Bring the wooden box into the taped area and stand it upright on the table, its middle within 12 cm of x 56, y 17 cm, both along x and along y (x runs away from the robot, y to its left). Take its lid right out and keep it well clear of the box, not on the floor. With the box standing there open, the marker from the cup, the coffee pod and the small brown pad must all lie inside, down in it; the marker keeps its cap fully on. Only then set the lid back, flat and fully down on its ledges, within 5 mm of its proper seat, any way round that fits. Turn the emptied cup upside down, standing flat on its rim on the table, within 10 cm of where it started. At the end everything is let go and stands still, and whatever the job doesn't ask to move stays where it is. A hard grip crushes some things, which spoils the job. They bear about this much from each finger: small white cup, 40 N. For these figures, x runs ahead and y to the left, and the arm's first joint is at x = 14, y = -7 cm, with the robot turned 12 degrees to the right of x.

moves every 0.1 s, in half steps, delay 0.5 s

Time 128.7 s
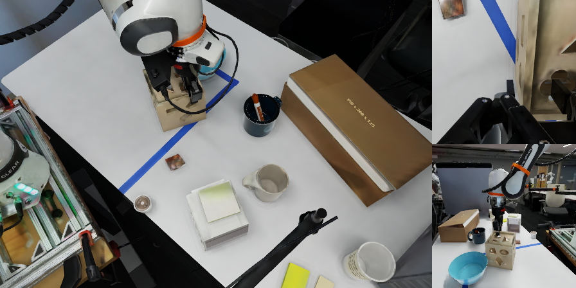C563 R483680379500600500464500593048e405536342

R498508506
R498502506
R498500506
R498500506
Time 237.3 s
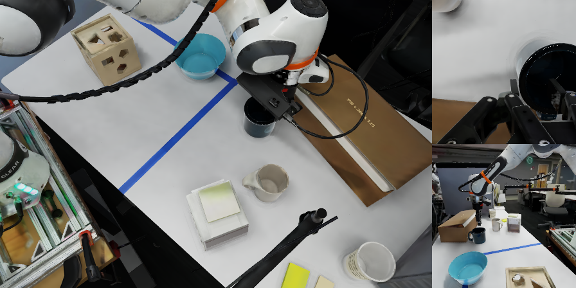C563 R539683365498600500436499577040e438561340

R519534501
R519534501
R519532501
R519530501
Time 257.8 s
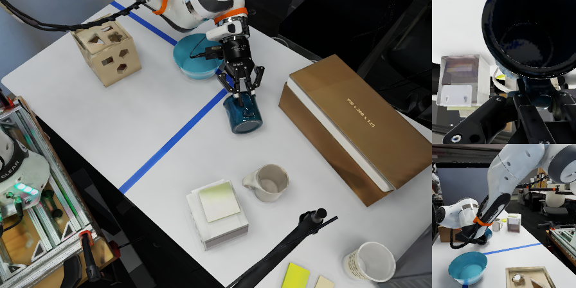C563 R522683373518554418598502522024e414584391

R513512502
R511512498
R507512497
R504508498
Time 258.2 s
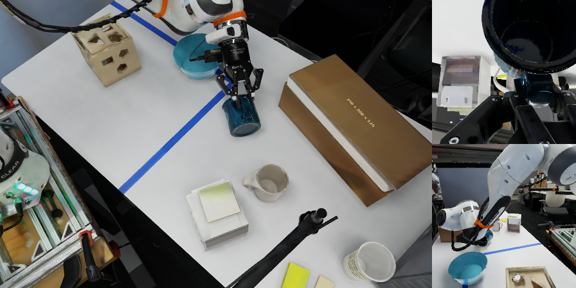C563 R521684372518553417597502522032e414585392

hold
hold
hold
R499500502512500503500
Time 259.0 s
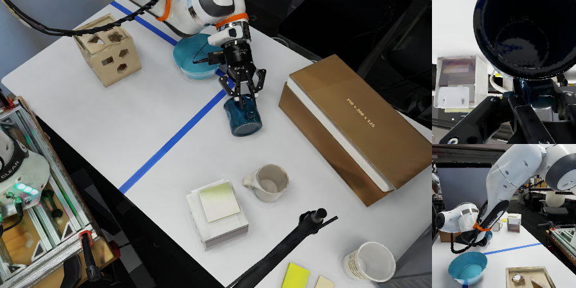C563 R524685372519551416598500522033e415588392

R476492496593498526500
R465494498598498526500
R460494507599496525500
R456494512597494524500
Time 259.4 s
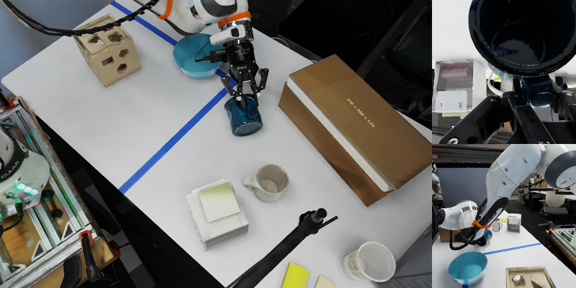C563 R526685372518557420598498521033e417585390

R458492513595494520500
R461490515593494519500
R465490513592494518500
R470490513591494515500
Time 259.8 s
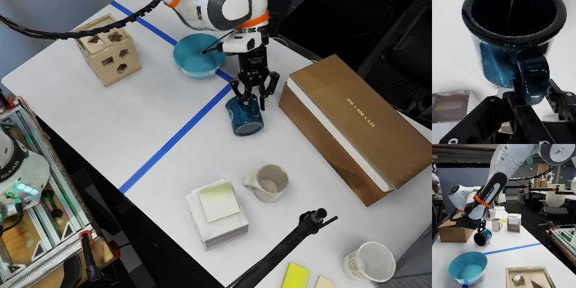C563 R529685369511585449598499520033e422569377

R473490511588496513500
R472492510587496514500
R472492513585496516500
R480494516581496515500
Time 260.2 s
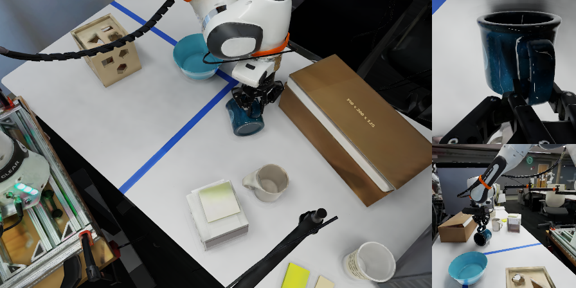C563 R527686369499600493598502519033e428558358

R490500515576496512500
R497510515564496512500
R501516517554498509500
R501516520539498507500
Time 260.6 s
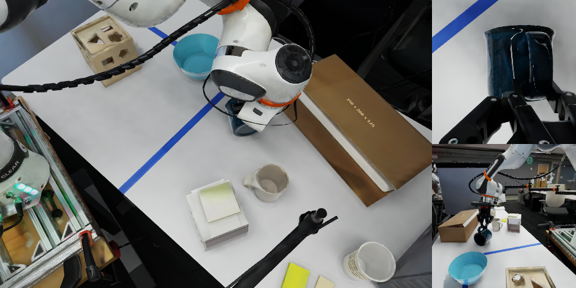C563 R526686368491592537598501520033e434557340

R500512522528498504500
R499508523518498502500
R496502524511498502500
R496500521506498502500
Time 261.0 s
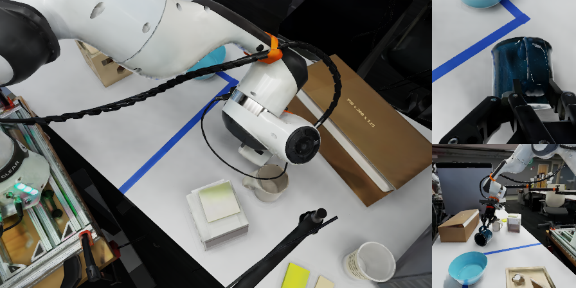C563 R524685367485572568598501521033e440562327

R492502519
R492502516
R491504511
R494504506
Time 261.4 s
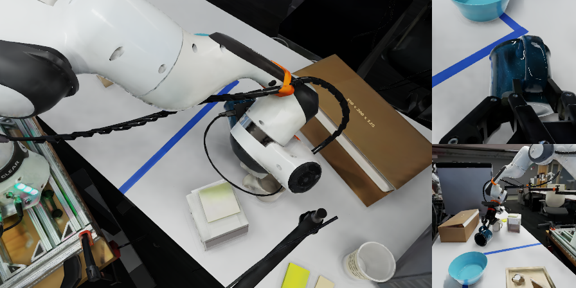C563 R525687367483562577598500521033e444568323

R494504501
R496502499
R496502499
R496502499
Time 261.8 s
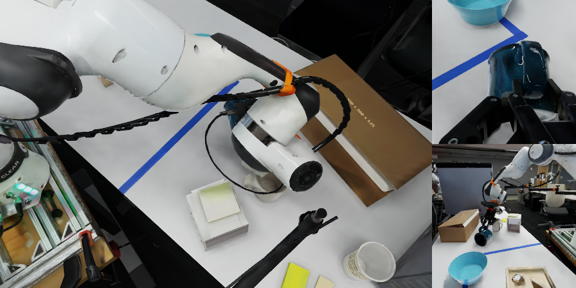C563 R525686369482560578597500522033e444569322

R496502499
R496502499
R496502499
R496502499
R496502499
R496502499
R496502499
R496502499498500499467
R496502499498500499467
R497504501498500499469
R498504499498502499473
R498504499498502499473
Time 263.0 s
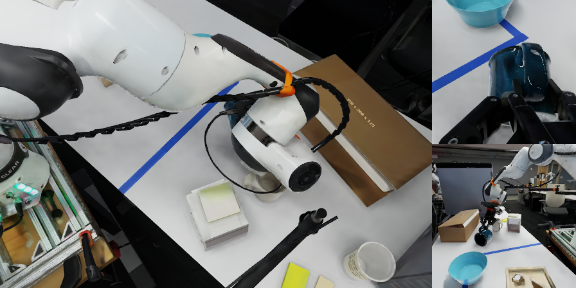C563 R524686369482560578598500522033e444569322

R498504499498500499473
R498504499
R498504499
R498504499
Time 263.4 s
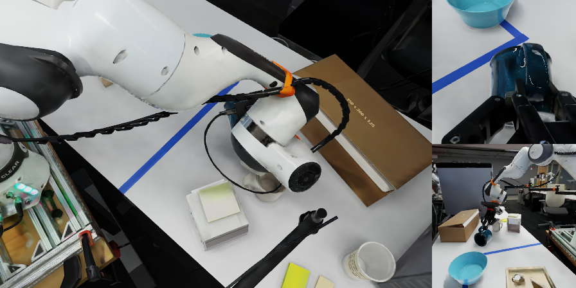C563 R524686369482559578598501522027e444569322

R498504499
R499490502491500496490
R498474503482500495490
R496460509468500491490
R494444516454500489490
R493438522437500487490
R491434525426502485490
R490434527420504483490
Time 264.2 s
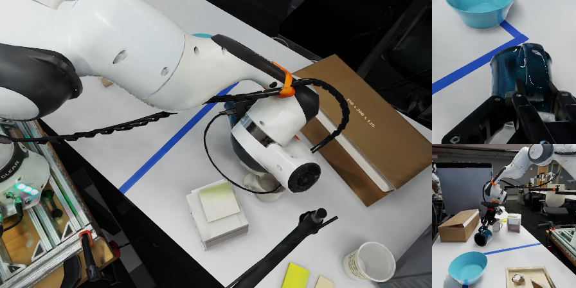C563 R524686369482559578598501522027e444568323

R489438524420504480490
R490448522422504480490
R492458519423506478475
R497472519423506478475
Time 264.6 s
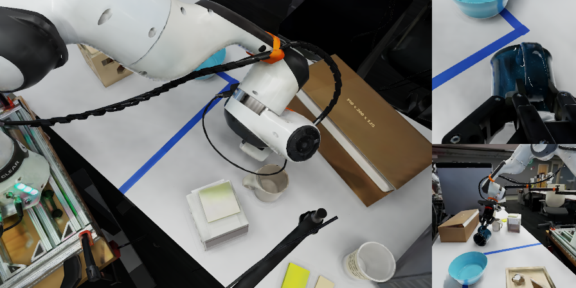C563 R524684373484574565597500523026e439562330

R502482523423506475475
R507490529424504474490
R516498534425504472490
R522508539425504472490
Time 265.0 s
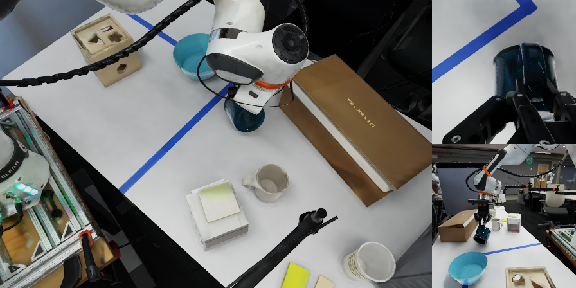C563 R521680378490595531597503525025e430553343

R529512543423502471490
R535516545427502473490
R540520548431502473490
R542522545442500476490
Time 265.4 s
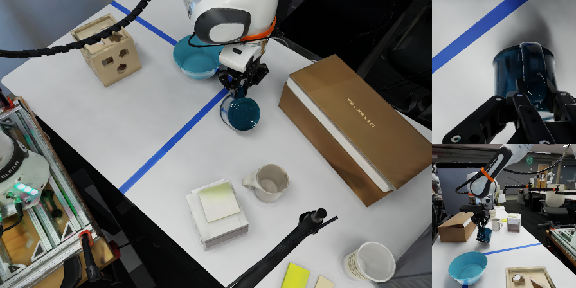C563 R517682382497600493597505524025e423553357

R546524540451500477490
R547522531466500482490
R547516524477500485490
R545506515487500487490
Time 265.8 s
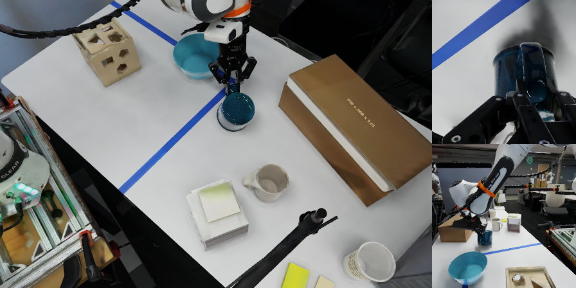C563 R513688388505591459597505523025e419562373

R543498512492498487490
R537498510495498489490
R532498509495498489490
R532498509497498491490
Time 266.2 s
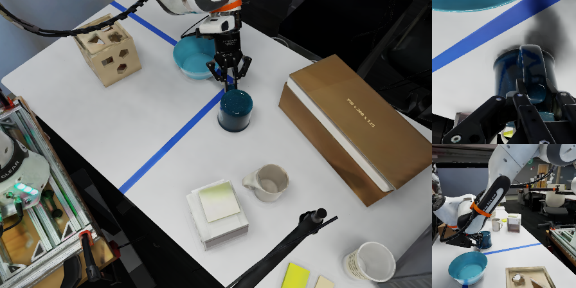C563 R513695393509580441598505521025e419575384

R531498508497498491490
R531498508497498491490
R529498510497498491490
R529498510497498491490
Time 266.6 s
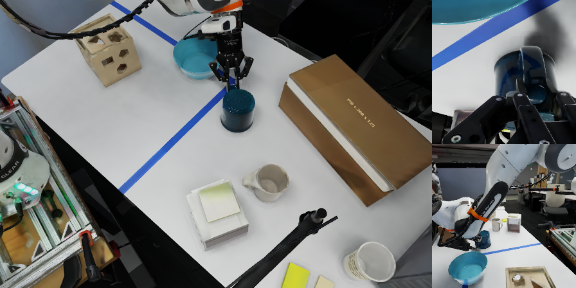C563 R514696394510578438598504521025e419579385

R529498510497498491490
R529498510497498491520
R529498510497498491520
R529498510497498491520
R531494511498498489512
R529488514499498490500
R521486512500498493500
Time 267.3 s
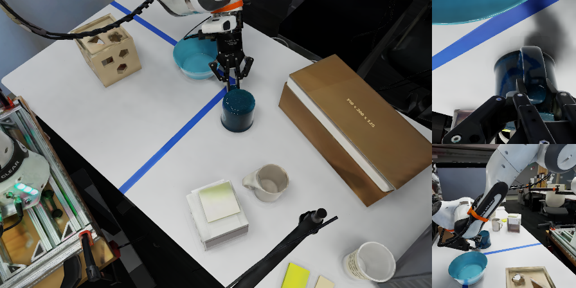C563 R514696394510578438598504521025e419579385

R512488508
R505492503
R500496500
hold
